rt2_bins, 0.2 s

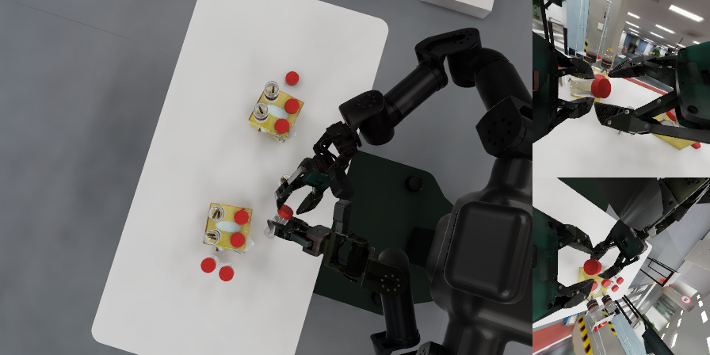R 382 28 151, 27 80 -54, 85 7 53, 62. L 408 67 118, 88 -8 -47, -46 -39 -80, 38. Camera 441 39 1372, 2 -6 -100, -95 -31 0

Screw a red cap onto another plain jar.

0 125 114 134 126 128 129 89 134 132 125 125 130 126 192
